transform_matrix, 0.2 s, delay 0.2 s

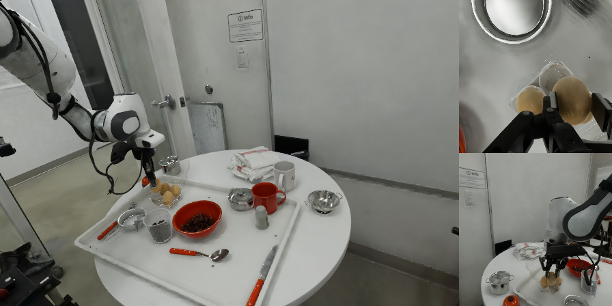R 634 224 106, 2 2 -100, 60 80 3, 37. Camera 133 -518 585, 73 53 -43, 53 -84 -13
matrix: -0.797 0.604 0.017 0.634 0.604 0.796 0.022 0.224 0.000 0.028 -1.000 0.106; gripper: 0.037

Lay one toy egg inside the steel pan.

matrix: -0.796 0.605 -0.003 0.620 0.605 0.796 -0.004 0.215 0.000 -0.005 -1.000 0.129; gripper: 0.000
